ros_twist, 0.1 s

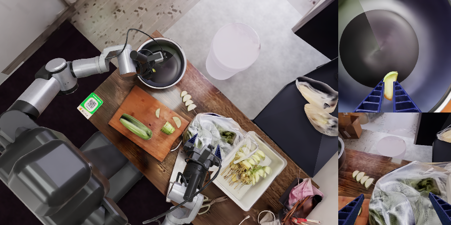R 441 -311 232, 79 23 -57, 28 -96 -1, 103. L 514 116 74, 30 -20 -93, -42 -91 5, 15. Camera 367 -153 1325, 4 4 -100, 70 -72 0

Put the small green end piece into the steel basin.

right_twist: {linear: {x: 0.000, y: 0.000, z: 0.000}, angular: {x: 0.00, y: 0.00, z: 0.00}}
right_gripper: {position: 0.103}
left_twist: {linear: {x: 0.039, y: 0.021, z: -0.080}, angular: {x: 0.00, y: 0.00, z: 0.00}}
left_gripper: {position: 0.009}
